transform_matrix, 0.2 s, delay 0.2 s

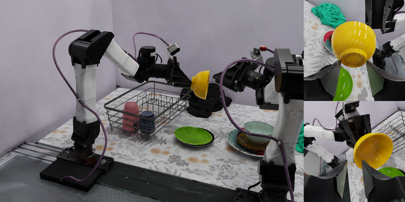R 293 -88 277, 32 94 15, 75 -16 -64, 32. L 325 24 235, 14 -99 0, -86 -12 50, 54. Camera -684 -224 579, 86 35 -38, 37 -93 0
right matrix: 0.577 0.751 0.321 0.293 -0.319 -0.155 0.935 -0.088 0.752 -0.642 0.149 0.277; gripper: 0.032
left matrix: 0.500 -0.855 0.136 0.325 0.065 -0.120 -0.991 0.024 0.863 0.504 -0.004 0.235; gripper: 0.054

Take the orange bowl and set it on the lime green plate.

right matrix: 0.582 0.752 0.309 0.291 -0.309 -0.148 0.940 -0.088 0.753 -0.642 0.146 0.275
left matrix: 0.464 -0.879 0.113 0.324 0.070 -0.091 -0.993 0.022 0.883 0.469 0.019 0.239; gripper: 0.012
